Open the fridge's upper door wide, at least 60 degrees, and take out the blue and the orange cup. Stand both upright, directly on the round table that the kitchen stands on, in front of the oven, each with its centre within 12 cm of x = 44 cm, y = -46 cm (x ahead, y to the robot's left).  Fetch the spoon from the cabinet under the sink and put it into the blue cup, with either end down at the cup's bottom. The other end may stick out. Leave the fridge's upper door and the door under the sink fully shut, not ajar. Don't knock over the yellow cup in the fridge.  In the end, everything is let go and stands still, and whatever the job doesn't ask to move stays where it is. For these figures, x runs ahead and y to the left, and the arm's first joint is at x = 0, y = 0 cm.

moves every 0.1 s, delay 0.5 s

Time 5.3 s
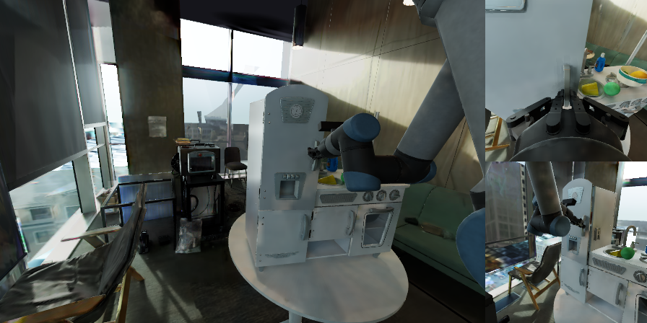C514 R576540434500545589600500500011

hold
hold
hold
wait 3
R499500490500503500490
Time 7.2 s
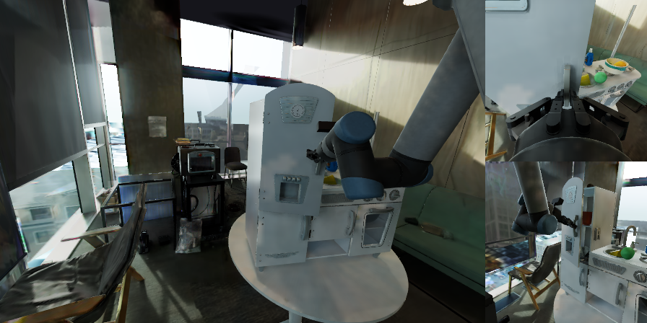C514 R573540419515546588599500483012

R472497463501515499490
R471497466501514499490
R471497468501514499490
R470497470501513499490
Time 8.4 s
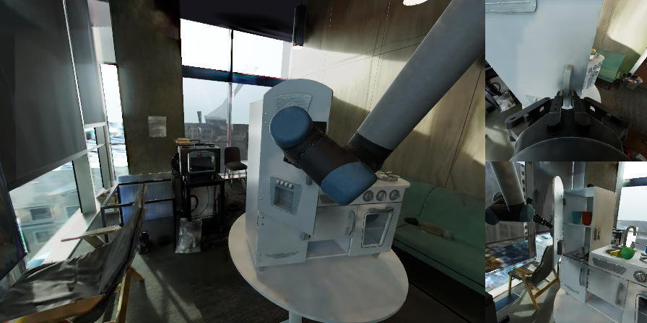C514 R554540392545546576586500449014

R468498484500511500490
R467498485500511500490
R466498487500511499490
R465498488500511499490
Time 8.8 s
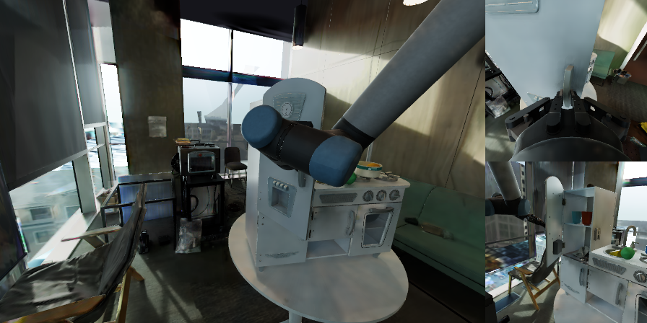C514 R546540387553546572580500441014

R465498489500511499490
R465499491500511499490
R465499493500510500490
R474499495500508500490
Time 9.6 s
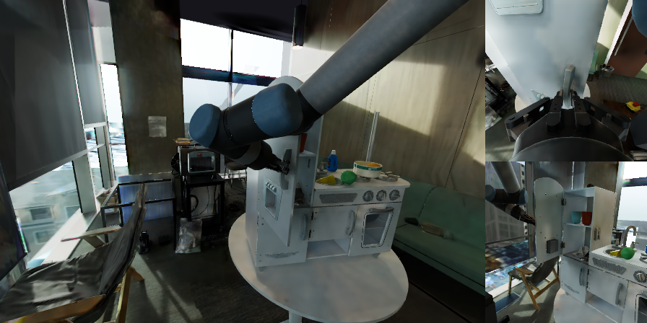C514 R530540382566545560568500426015

R497499499
R498499499
R498499499
R498499499
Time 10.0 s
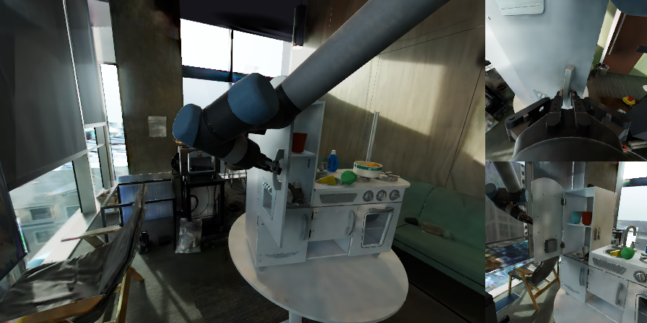C514 R526540381569545557564500423015

R498499499
R498499499
R498499499
R498499499
R498499499
R498499499
R498499499499500500514
R498499499499500500511
R498499499499500500511
R498499499500500500511
R498499499500500500511
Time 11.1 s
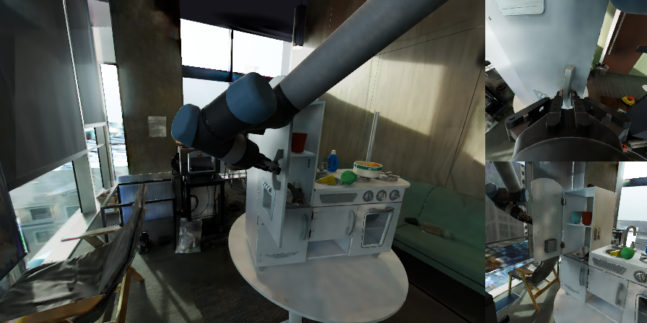C514 R525540381569545557563500423015

hold
hold
hold
hold
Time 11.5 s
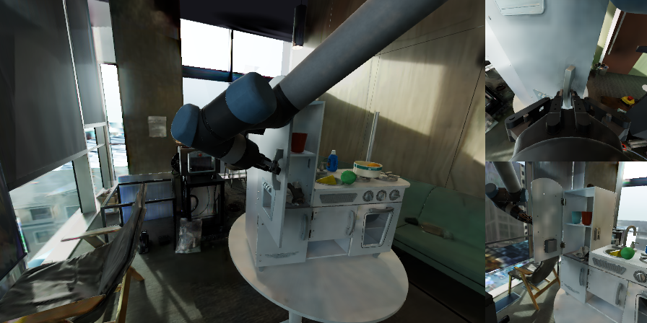C514 R525540381569545557563500423021

hold
hold
hold
hold
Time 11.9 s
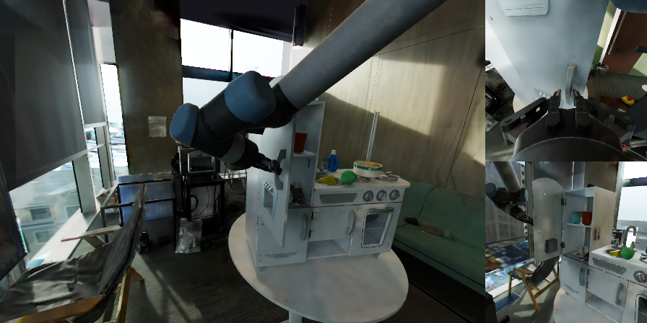C514 R525540381569545557563500423026

R493495493
R484489485
R492481468498494502500
R501475453496489503500
R526473447495481505500
R547474445493475506500
R561477459494472506500
R568480473494471505500
R567483491496473503500
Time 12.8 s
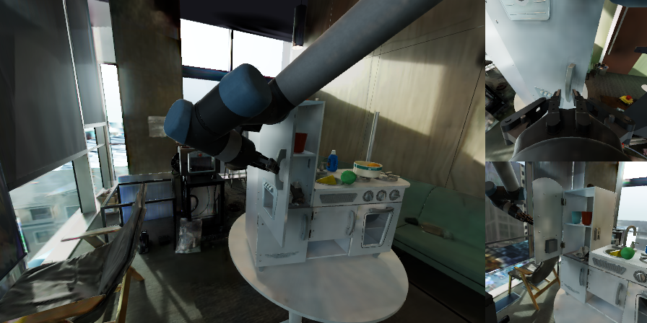C514 R523538377568546557564500423026

R564485505498474502500
R562486517499475501500
R560487524500476501500
R559487531500475500500
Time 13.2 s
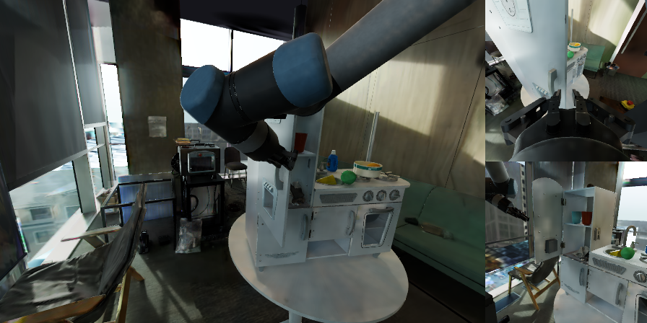C514 R531532366555552566577499436026

R558487536501474500500
R554487549502472500500
R549488560504469499500
R535490572506469499500
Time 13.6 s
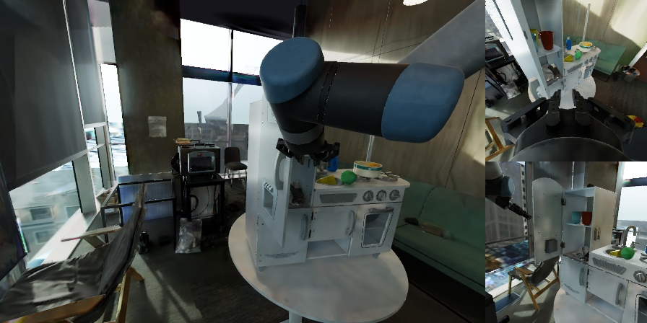C514 R546529366538556574589500455026

R522492580508468499500
R510494574508473499500
R502497565507478499500
R500498545505485499500
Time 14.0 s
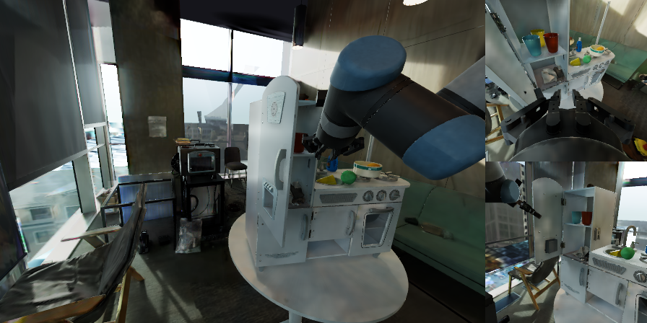C514 R559527375521557579597500474026

R500498528504491499500
R500499515502495499500
R500499507
R500499503
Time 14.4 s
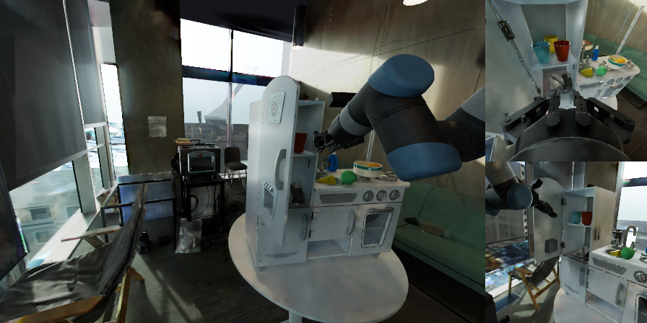C514 R565525393500553585600501499026

R501499502
hold
hold
hold
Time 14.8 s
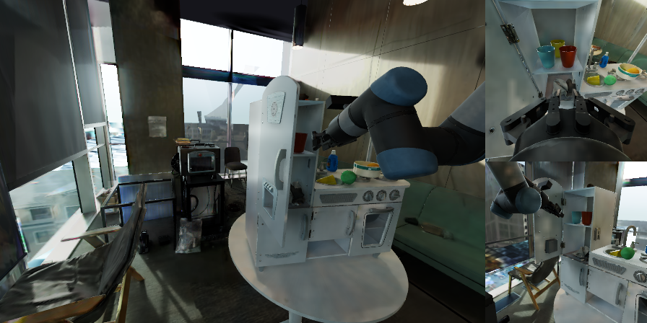C514 R565525402492551586600500509026

hold
hold
hold
R499502513500502500540
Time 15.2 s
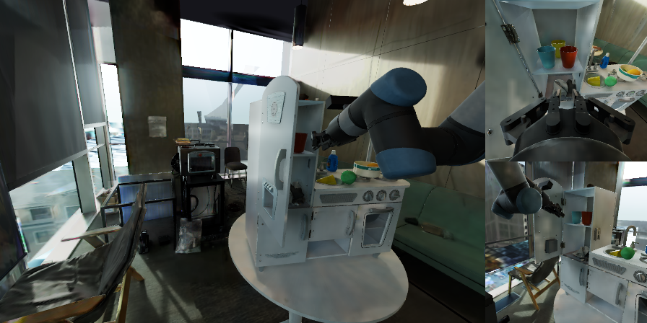C514 R565525402492550586600500510026

R498505526500503500540
R496509550500505500540
R494513570500507500540
R493516583500507500540
R492518590500507500528
R492517581500505500513
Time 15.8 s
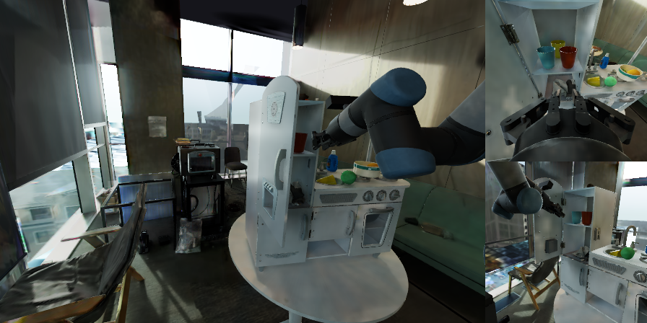C514 R565525403492550586600500509026

R493516571500503500510
R495512549500502500507
R497509531
R499506517
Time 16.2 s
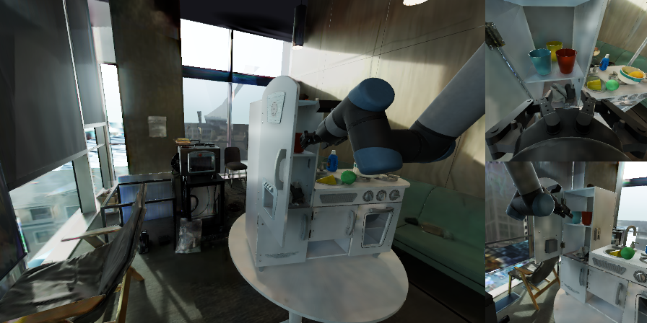C514 R564527418496550586600500505064

R500504508
R500503504
R501502501
R500502500
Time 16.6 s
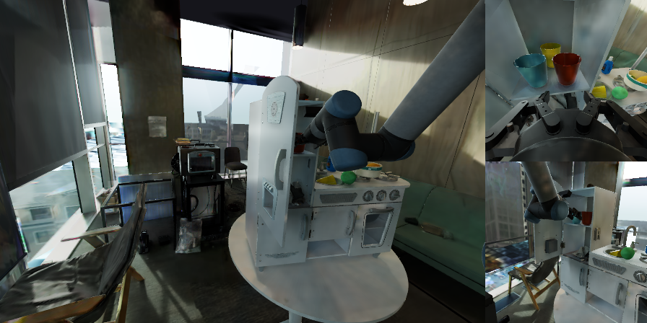C514 R562530435499550587600500501075

hold
hold
hold
hold
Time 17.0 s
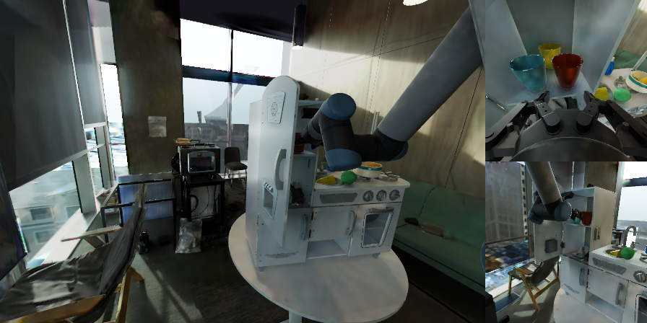C514 R562531439499550587600500501076

R500502507
R501504516
R501505526
R501504533
R500503536
R500502537
R500501534
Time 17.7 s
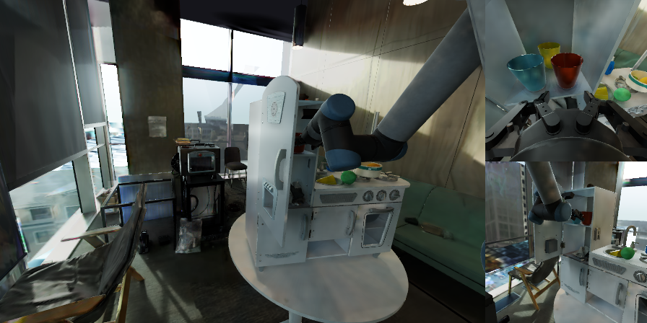C514 R562532439500550587600500501076

R500500532
R500500523
R500500516
R500500509
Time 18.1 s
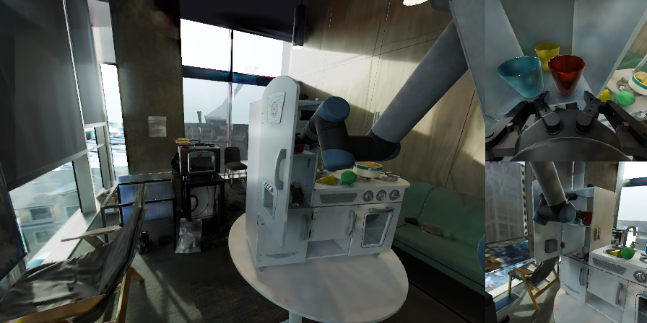C514 R562533446500550587600500501076

R500500505
R500500503
hold
hold
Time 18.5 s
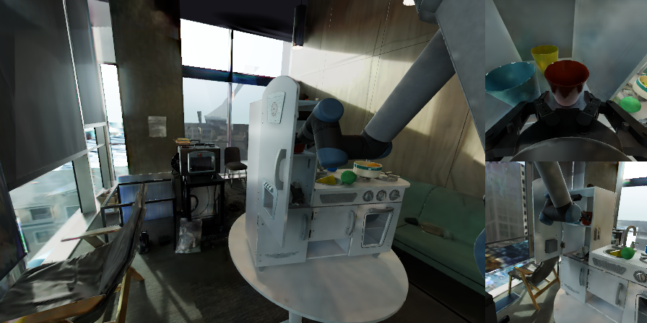C514 R562533453500550587600500501076

hold
hold
hold
hold
